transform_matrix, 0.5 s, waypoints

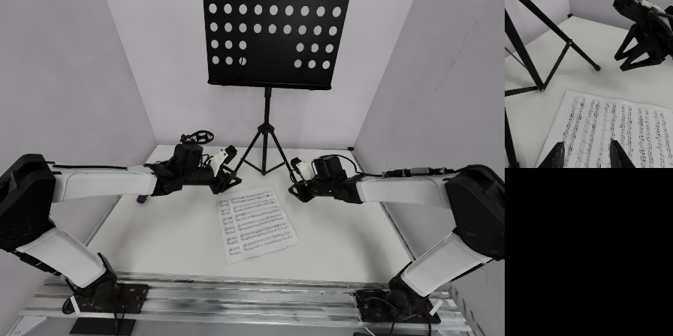R 347 -152 116, 58 49 -65, -63 78 3, 33. L 315 65 194, 44 -78 -44, -87 -50 2, 39. Camera -178 1 665, 76 1 -65, 3 -100 1
right matrix: -0.521 -0.626 0.580 0.347 -0.386 0.779 0.495 -0.152 -0.761 0.034 -0.648 0.116; gripper: 0.033
left matrix: 0.233 -0.867 0.441 0.315 -0.368 -0.499 -0.785 0.065 0.900 0.021 -0.435 0.194; gripper: 0.039

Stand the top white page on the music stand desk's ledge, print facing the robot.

right matrix: -0.602 -0.386 0.699 0.327 -0.246 0.922 0.298 -0.133 -0.760 0.007 -0.650 0.086; gripper: 0.039
left matrix: 0.284 -0.833 0.474 0.307 -0.430 -0.553 -0.714 0.074 0.857 -0.001 -0.515 0.184
